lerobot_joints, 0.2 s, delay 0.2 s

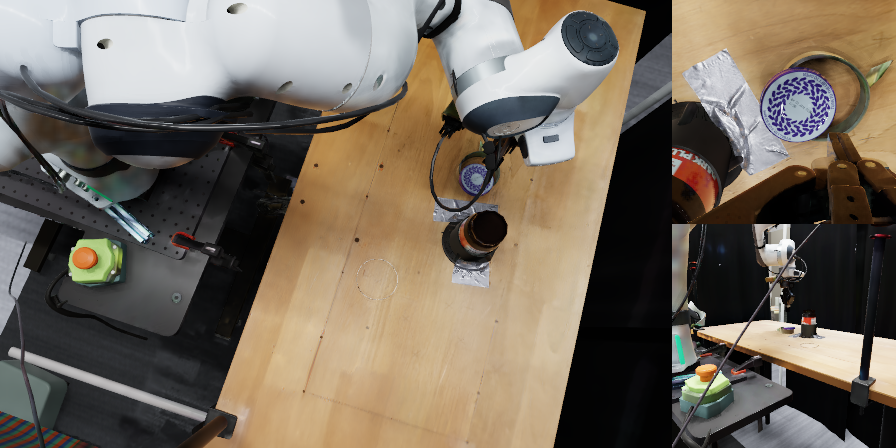R joints -5 37 30 -96 -24 129 49, 637 242 127, 2 -1 -100, 26 97 -1, 0. Camera 492 -150 949, -8 20 -98, 93 37 0
{"j1.pos": -4.5, "j2.pos": 37.1, "j3.pos": 30.0, "j4.pos": -95.8, "j5.pos": -24.0, "j6.pos": 128.9, "j7.pos": 49.2, "grip.pos": 0}

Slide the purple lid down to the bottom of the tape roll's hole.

{"j1.pos": -4.4, "j2.pos": 38.8, "j3.pos": 29.0, "j4.pos": -96.3, "j5.pos": -24.6, "j6.pos": 129.9, "j7.pos": 49.1, "grip.pos": 51}
